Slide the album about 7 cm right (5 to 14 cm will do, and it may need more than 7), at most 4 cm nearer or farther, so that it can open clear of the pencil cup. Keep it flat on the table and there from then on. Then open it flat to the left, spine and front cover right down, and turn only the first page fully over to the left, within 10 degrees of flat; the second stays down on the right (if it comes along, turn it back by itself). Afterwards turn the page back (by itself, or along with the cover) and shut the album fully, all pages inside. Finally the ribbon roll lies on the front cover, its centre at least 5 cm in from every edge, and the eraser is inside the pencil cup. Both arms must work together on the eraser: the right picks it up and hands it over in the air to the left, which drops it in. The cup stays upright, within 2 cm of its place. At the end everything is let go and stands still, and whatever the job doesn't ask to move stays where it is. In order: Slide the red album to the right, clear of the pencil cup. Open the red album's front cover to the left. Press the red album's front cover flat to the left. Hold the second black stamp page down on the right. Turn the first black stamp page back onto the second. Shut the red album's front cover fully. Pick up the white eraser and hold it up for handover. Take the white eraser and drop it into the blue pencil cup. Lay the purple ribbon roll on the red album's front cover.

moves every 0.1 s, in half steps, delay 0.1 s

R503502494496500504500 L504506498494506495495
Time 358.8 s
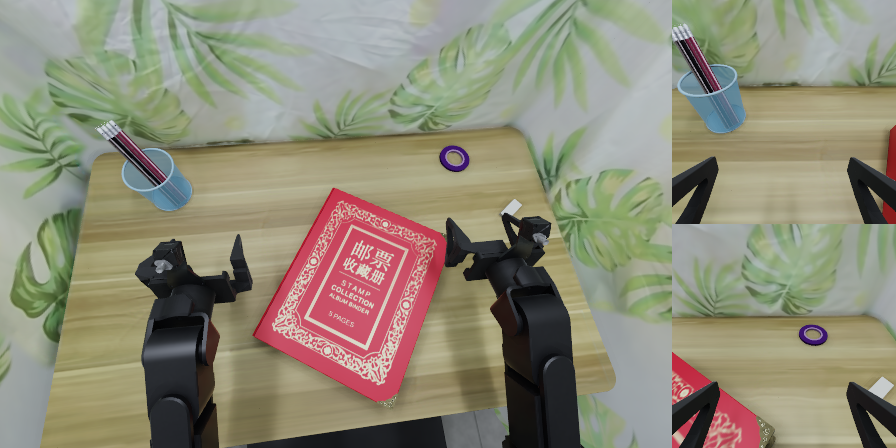C569 R566619299489534593599502511100e591631185 L454621289492538592600500509099e453631172

R507500489495500510500 L508514497489510491495
R512498483492500515493 L507520495485514489486
R520498476488502517494 L509524495481518484489
R523500468486502519491 L502526496477518484483
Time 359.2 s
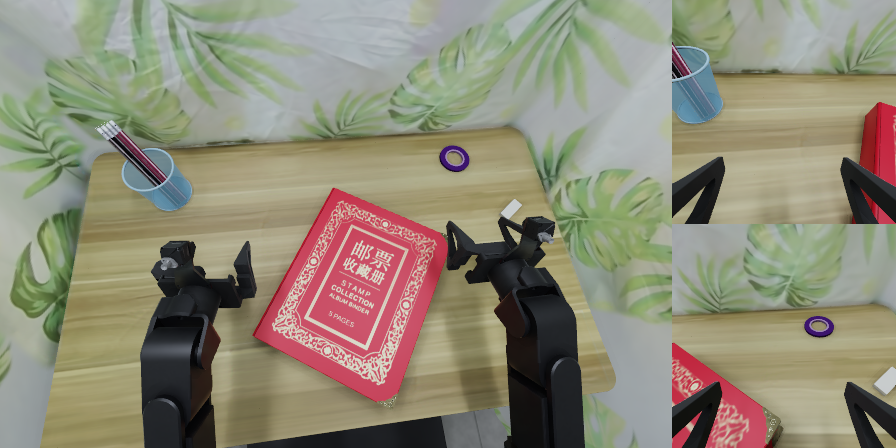C569 R567620297484540590598512513093e591631183 L460625287509547588599489496082e450631172

R525500466486502521495 L502526498477518484489
R527500466486502523491 L502526498479520484483
R529500467484502523495 L504530496477520484489
R529498467484502521491 L500534498475518486483
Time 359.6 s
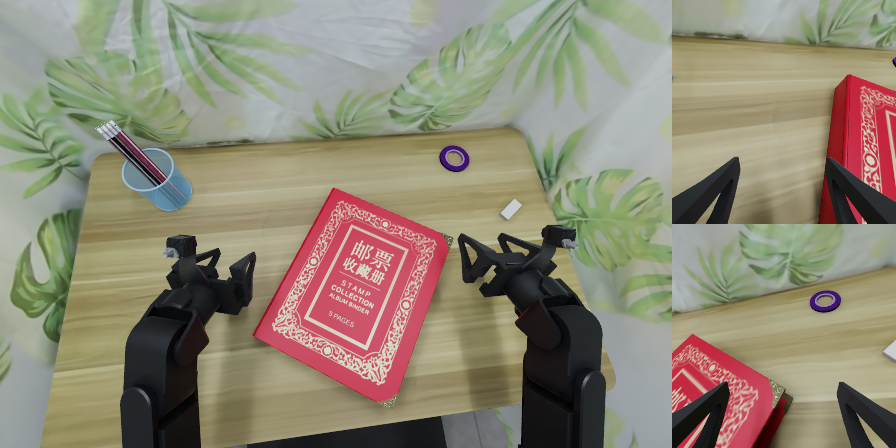C569 R570622291475549584595530510081e592631180 L465631284531558575595473483058e445629175

R529498467486502521495 L504530500476520482489
R527500466486502521491 L504532500476520482483
R529502467484502521494 L502534500475520484489
R527502466484502521491 L508536497475520484483
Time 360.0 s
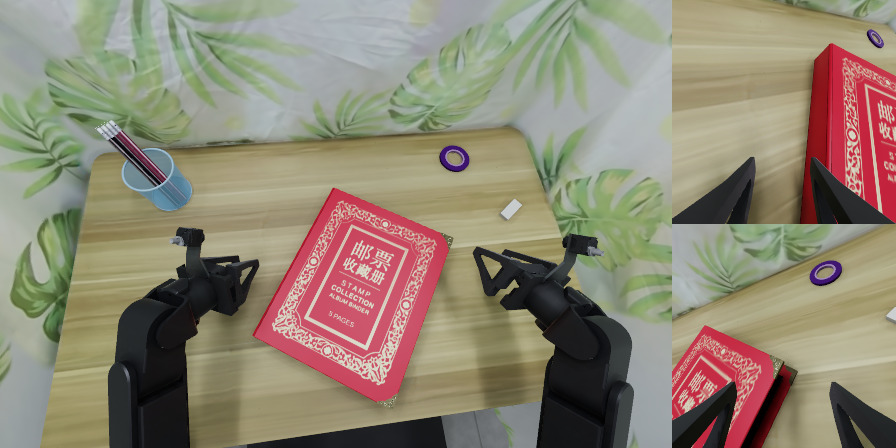C569 R573623284466554577588547506069e593631176 L469636283552563558585455473035e440627179

R529500469484502519495 L510536497475522484489
R525502466484502521492 L515536495474522481483e454476536
R527500468484502521495 L508538499473520483489e446472541
R525504468484502521491 L513538495475522488489
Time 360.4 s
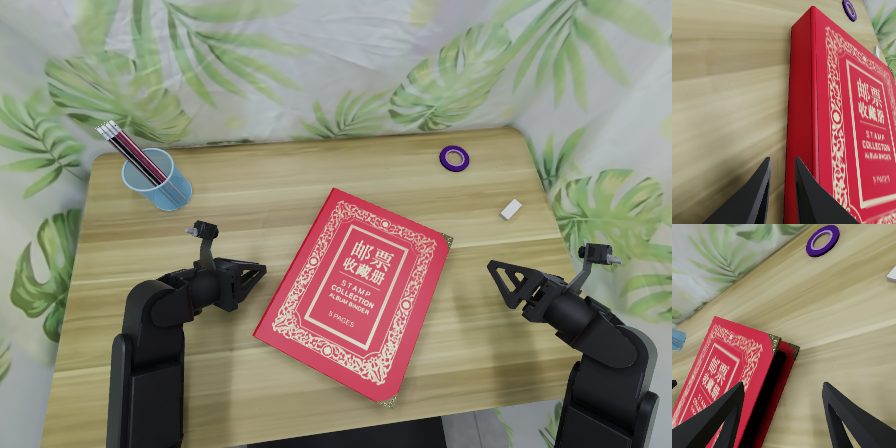C569 R576625278456558568579561499058e596630174 L474642280569562537572438468011e435625185

R527504472484502519494e540486480 L522536496477520486495
R520512476482502520491e548484483 L545526496485512490493e483486530
R518518478482500516495 L559518498490504495500e490490521
R505524486482500522491 L565510488496508502500
